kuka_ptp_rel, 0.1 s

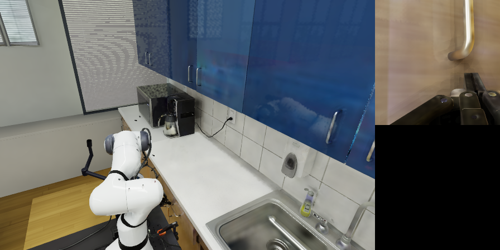R joints 76 67 0 -101 -70 112 62, 301 378 -130, 79 -44 -43, -48 -1 -87, 0. Camera -70 -620 941, 41 81 -42, 89 -45 0

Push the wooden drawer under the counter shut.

PTP_REL {A1 -0.15, A2 0.10, A3 -0.18, A4 0.13, A5 -0.30, A6 0.12, A7 -0.06}
GRIP(0.2)
